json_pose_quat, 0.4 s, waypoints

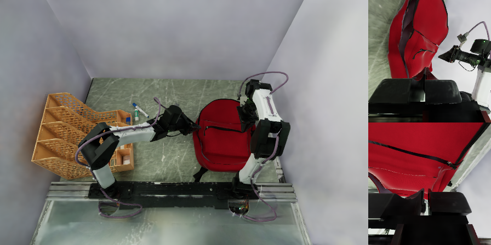R 284 -346 141, -5 1 -100, 9 -100 -1, 10. L 282 -112 154, 46 -75 -48, 26 -40 88, 0. Camera -185 -18 960, 52 -2 -85, 0 -100 3
{"right": {"position": [0.284, -0.346, 0.141], "rotation": [0.004, -0.999, -0.045, 0.022], "gripper": 0.010}, "left": {"position": [0.282, -0.112, 0.154], "rotation": [0.491, 0.827, 0.239, 0.135], "gripper": 0.000}}

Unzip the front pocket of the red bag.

{"right": {"position": [0.284, -0.338, 0.151], "rotation": [0.013, -0.999, -0.037, 0.015], "gripper": 0.004}, "left": {"position": [0.276, -0.095, 0.126], "rotation": [0.455, 0.845, 0.249, 0.128]}}
